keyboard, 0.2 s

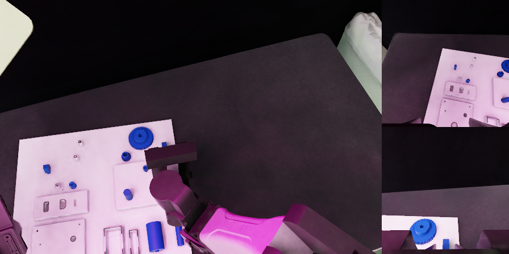R -51 707 306, -22 24 95, 97 2 22, 28. L -304 548 88, -26 69 68, 94 1 35, 73. Camera 769, 1 89 46, 100 -1 0

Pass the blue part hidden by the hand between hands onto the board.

R> r1
